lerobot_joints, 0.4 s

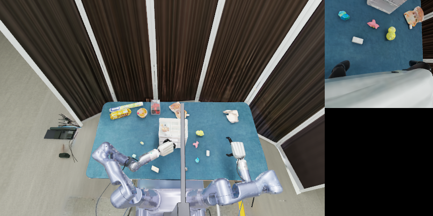R joints 11 -68 -2 -92 -82 90 -13, 341 -395 212, 48 42 -77, 85 -1 52, 105, tips -7 67 139, -11 157 137, -22 85 85, -38 77 76, -54 79 68. L joints -57 -80 -4 -114 68 54 91, 362 32 195, 61 4 -79, 15 -99 7, 95, tips -5 69 138, 4 150 142, 19 82 84, 31 76 70, 49 80 63. Camera -117 45 1411, 54 1 -84, 0 -100 -1
{"right_j1.pos": 11.4, "right_j2.pos": -68.1, "right_j3.pos": -2.0, "right_j4.pos": -91.7, "right_j5.pos": -82.1, "right_j6.pos": 90.0, "right_j7.pos": -12.5, "right_grip.pos": 100, "right_thumb_x.pos": -6.6, "right_thumb_y.pos": 67.2, "right_thumb_z.pos": 139.0, "right_index_x.pos": -10.6, "right_index_y.pos": 156.7, "right_index_z.pos": 137.1, "right_middle_x.pos": -22.3, "right_middle_y.pos": 84.5, "right_middle_z.pos": 85.2, "right_ring_x.pos": -37.8, "right_ring_y.pos": 77.3, "right_ring_z.pos": 76.2, "right_little_x.pos": -54.3, "right_little_y.pos": 79.0, "right_little_z.pos": 67.8, "left_j1.pos": -57.1, "left_j2.pos": -79.6, "left_j3.pos": -3.9, "left_j4.pos": -113.6, "left_j5.pos": 67.9, "left_j6.pos": 53.7, "left_j7.pos": 90.8, "left_grip.pos": 92, "left_thumb_x.pos": -5.1, "left_thumb_y.pos": 69.4, "left_thumb_z.pos": 137.5, "left_index_x.pos": 3.8, "left_index_y.pos": 150.5, "left_index_z.pos": 141.7, "left_middle_x.pos": 18.6, "left_middle_y.pos": 81.7, "left_middle_z.pos": 83.7, "left_ring_x.pos": 31.5, "left_ring_y.pos": 76.0, "left_ring_z.pos": 69.7, "left_little_x.pos": 48.9, "left_little_y.pos": 80.2, "left_little_z.pos": 62.9}

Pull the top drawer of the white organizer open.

{"right_j1.pos": 11.4, "right_j2.pos": -68.1, "right_j3.pos": -2.0, "right_j4.pos": -91.7, "right_j5.pos": -82.1, "right_j6.pos": 90.0, "right_j7.pos": -12.5, "right_grip.pos": 100, "right_thumb_x.pos": -6.6, "right_thumb_y.pos": 67.2, "right_thumb_z.pos": 139.0, "right_index_x.pos": -10.6, "right_index_y.pos": 156.7, "right_index_z.pos": 137.1, "right_middle_x.pos": -22.3, "right_middle_y.pos": 84.5, "right_middle_z.pos": 85.2, "right_ring_x.pos": -37.8, "right_ring_y.pos": 77.3, "right_ring_z.pos": 76.2, "right_little_x.pos": -54.3, "right_little_y.pos": 79.0, "right_little_z.pos": 67.8, "left_j1.pos": -61.1, "left_j2.pos": -82.0, "left_j3.pos": -3.9, "left_j4.pos": -108.5, "left_j5.pos": 71.1, "left_j6.pos": 51.1, "left_j7.pos": 90.7, "left_grip.pos": 90, "left_thumb_x.pos": -5.1, "left_thumb_y.pos": 69.4, "left_thumb_z.pos": 137.5, "left_index_x.pos": 3.8, "left_index_y.pos": 150.5, "left_index_z.pos": 141.7, "left_middle_x.pos": 18.6, "left_middle_y.pos": 81.7, "left_middle_z.pos": 83.7, "left_ring_x.pos": 31.5, "left_ring_y.pos": 76.0, "left_ring_z.pos": 69.7, "left_little_x.pos": 48.9, "left_little_y.pos": 80.2, "left_little_z.pos": 62.9}
